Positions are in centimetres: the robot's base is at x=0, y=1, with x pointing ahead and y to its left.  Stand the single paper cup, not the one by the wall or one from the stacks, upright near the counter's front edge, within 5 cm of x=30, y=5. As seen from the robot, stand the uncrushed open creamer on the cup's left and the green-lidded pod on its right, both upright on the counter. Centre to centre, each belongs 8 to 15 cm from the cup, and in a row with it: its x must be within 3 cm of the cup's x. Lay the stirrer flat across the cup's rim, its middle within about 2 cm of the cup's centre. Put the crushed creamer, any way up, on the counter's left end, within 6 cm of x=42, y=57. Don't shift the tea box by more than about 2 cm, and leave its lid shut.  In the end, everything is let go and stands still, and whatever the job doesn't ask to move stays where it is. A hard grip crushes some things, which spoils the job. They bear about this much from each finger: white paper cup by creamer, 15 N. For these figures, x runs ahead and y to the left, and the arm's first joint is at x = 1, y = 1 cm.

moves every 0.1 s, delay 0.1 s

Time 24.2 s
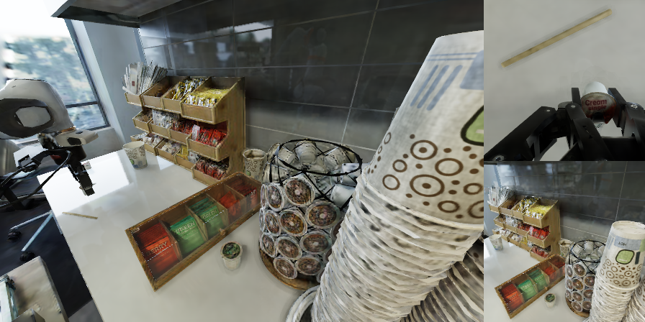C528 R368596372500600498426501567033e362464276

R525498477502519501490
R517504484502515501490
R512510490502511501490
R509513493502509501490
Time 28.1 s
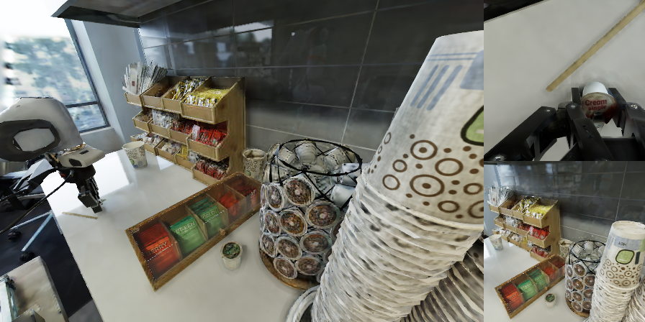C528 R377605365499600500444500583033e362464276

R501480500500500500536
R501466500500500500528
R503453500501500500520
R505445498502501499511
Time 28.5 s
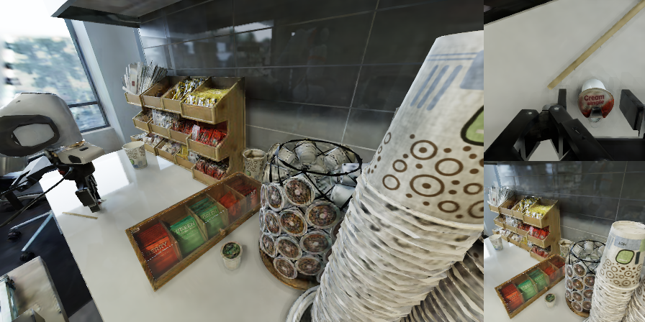C528 R377599365498600498444501583066e361464272

R511445494502503499500
R516448490502504499500
R525455486502506499500
R532462484501508500500
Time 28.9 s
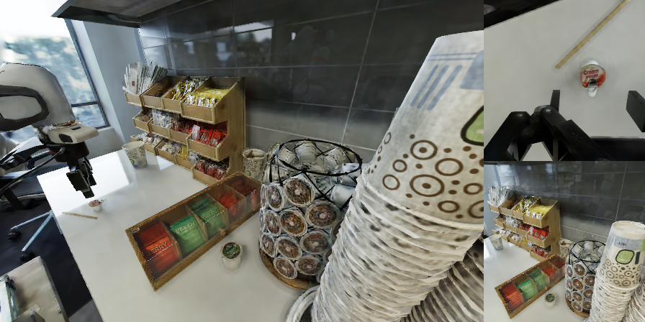C528 R381585364499600499447500585069e357465261

R539472481501509499500
R543480480501510499500
R546488479500510498500
R547494478500510498500
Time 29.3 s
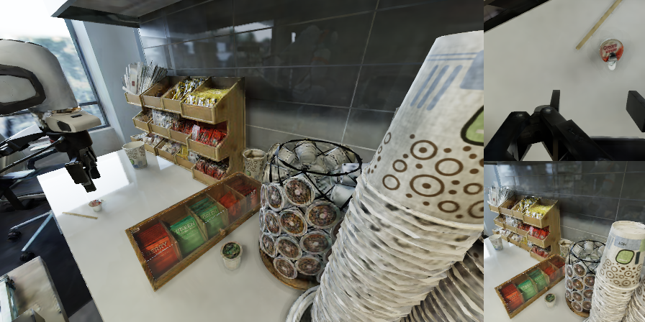C528 R392578359497600500456499590069e355467255

R547497478500511498500
R547498478500511498500
R547499478499511498500
R547499478499510498500
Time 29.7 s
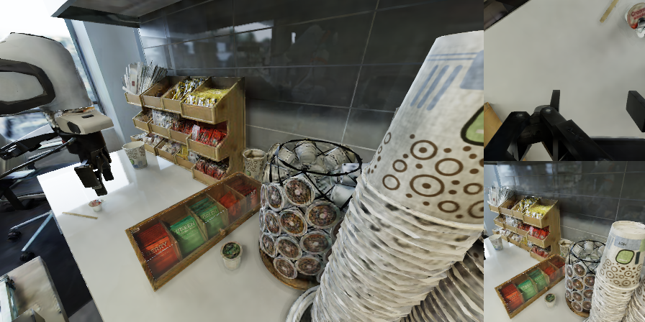C528 R406577353497600501467498594069e354467254

R547499478499510498500
R548500480499510498500
R549500481499511498500
R550501482499511498500
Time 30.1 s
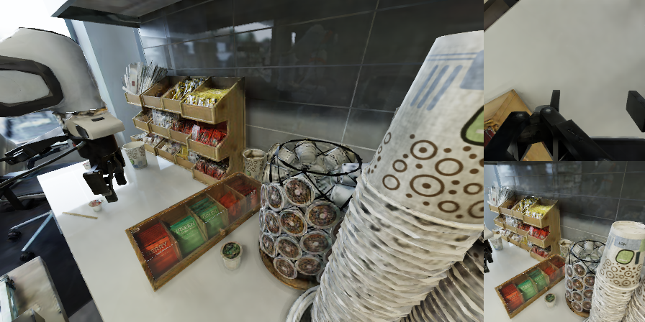C528 R418577346497600501478498597069e354467256

R551501483499511498500
R552502483498510498500
R552502484498510498500
R553503484498510498500
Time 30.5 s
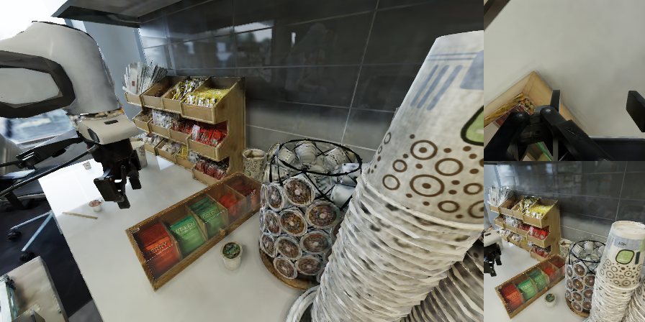C528 R431576340497600501489498599069e356466259

R553503484499511498500
R554504484499511497500
R554504484499511497500
R554504484498510497500
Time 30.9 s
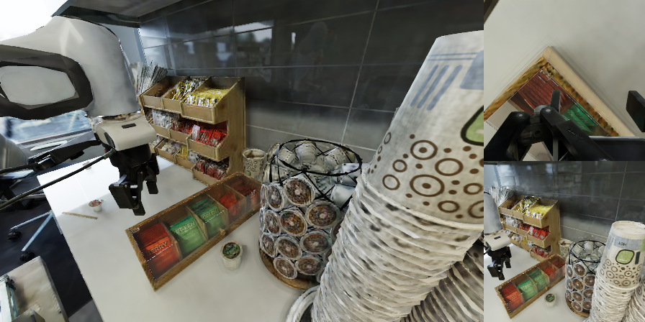C528 R444576334497600502501498600069e360465264

R555504485498510497500
R556504485498510497500
R556504484498511497500
R556504484498511497500
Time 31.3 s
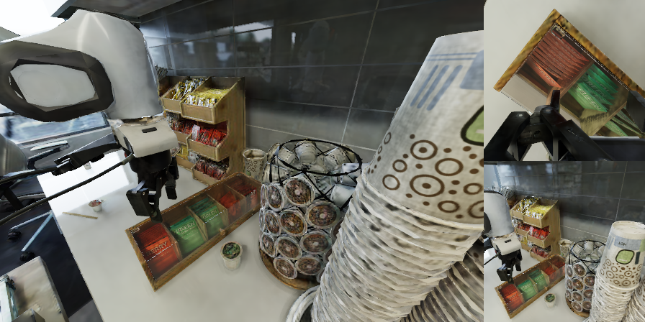C528 R458576329497600502512499599069e366464269

R556504484498511498500
R556504484499511498500
R542505490499508498500
R538505492499508498500
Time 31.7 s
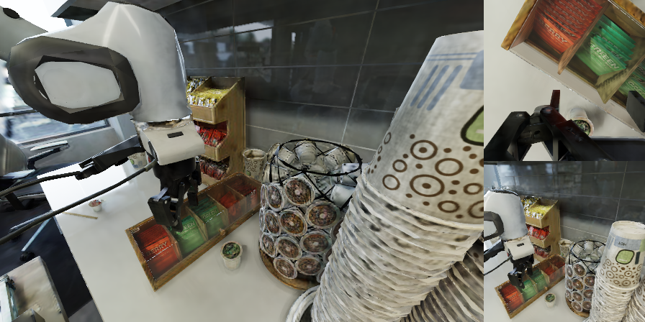C528 R471576323498600501523499597069e372464273

R534504494499507498500
R534503495500507498500
R527503497500506498500
R525503497500505499500
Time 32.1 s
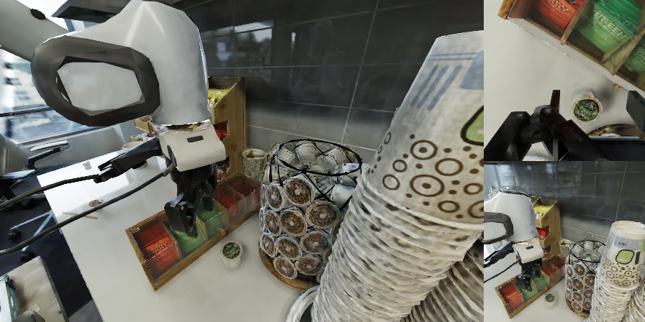C528 R479576320498600501528500596069e377465276

R522503497500505499500
R521503497499505499500
R519503497499504499500
R517503498499504499500
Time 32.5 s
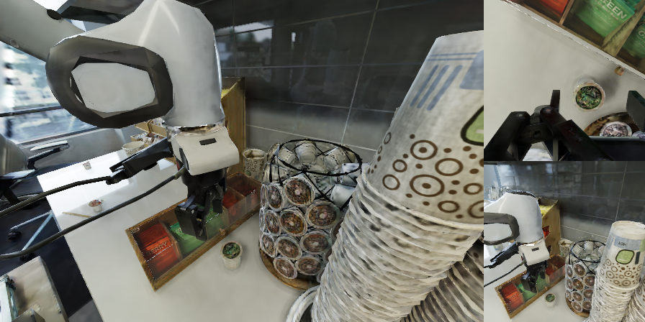C528 R483577319499600501532499595069e380465278

R516502498499504499500
R515502498499504499500
R515502498500504499500
R512502499500503499500
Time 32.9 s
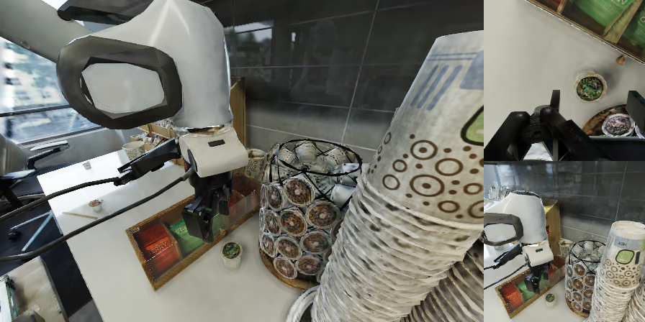C528 R486577318499600501534499594069e382466279

R509502500
R507502501
R506502501
R506502501
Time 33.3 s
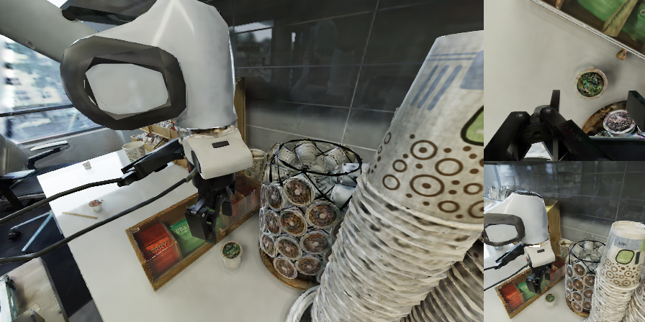C528 R487577317499600501535499594069e383466280

R505502501
R504502501
R503501502
R502500502
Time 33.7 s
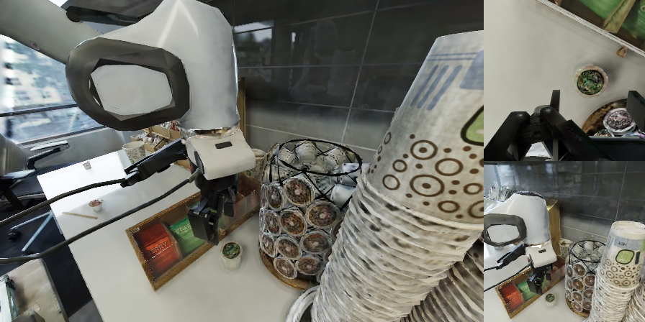C528 R488577317499600501535500594069e384466280

R501500502
hold
hold
hold
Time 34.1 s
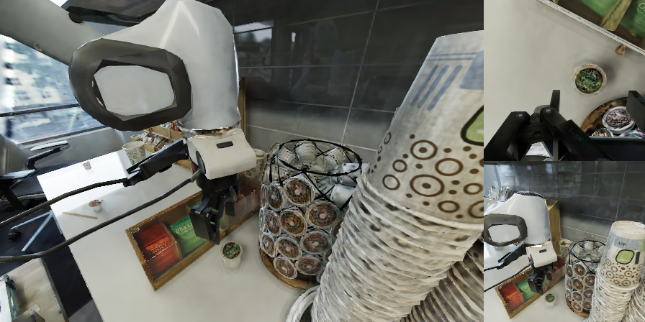C528 R489577318500600501535499594069e384466281

hold
hold
hold
R503514501
R508528502
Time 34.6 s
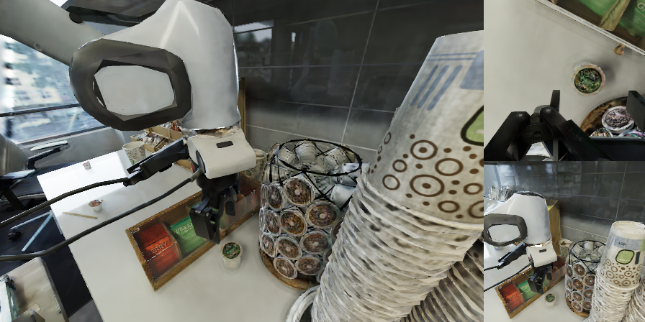C528 R489577318500600501536499593069e385467282

R511541504
R512547504
R510538503
R506529501
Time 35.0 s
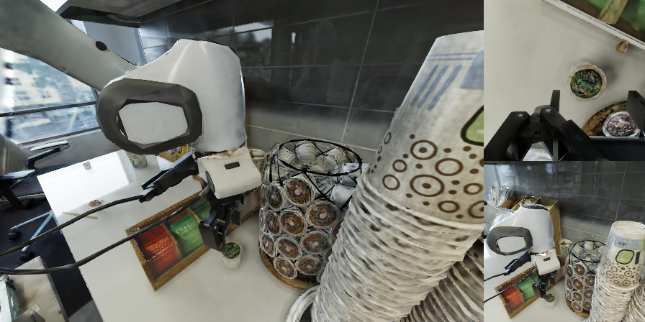C528 R492589319500600501537499593069e390468285

R503520500
R501516500
R500515500
R499516500
